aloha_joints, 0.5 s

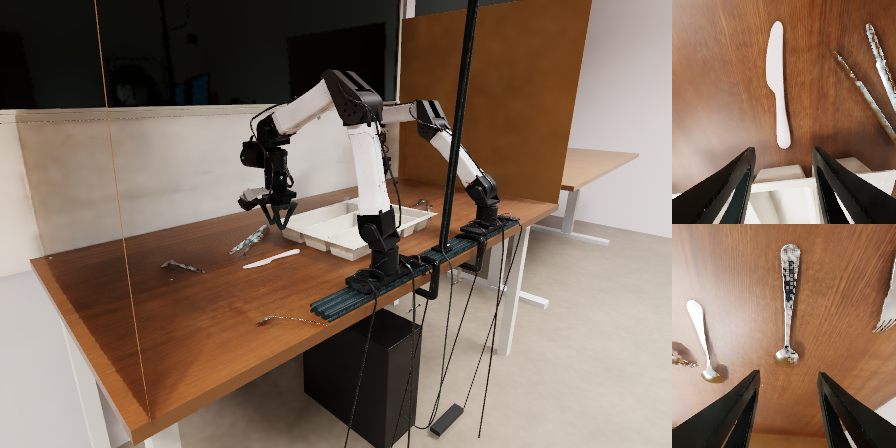R joints 0 137 130 -80 10 -100, 477 -280 103, 3 -17 -98, 99 17 1, 49. L joints 13 99 74 -63 -1 -70, 306 327 99, 0 1 -100, 99 -11 0, 49. Camera -530 913 428, 69 -66 -31, -69 -72 0
[0.221, 1.736, 1.289, -1.100, -0.023, -1.227, 0.52, -0.002, 2.389, 2.265, -1.394, 0.179, -1.752, 0.52]

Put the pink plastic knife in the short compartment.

[0.238, 1.745, 1.306, -1.103, -0.014, -1.247, 0.54, -0.002, 2.389, 2.265, -1.394, 0.179, -1.752, 0.53]
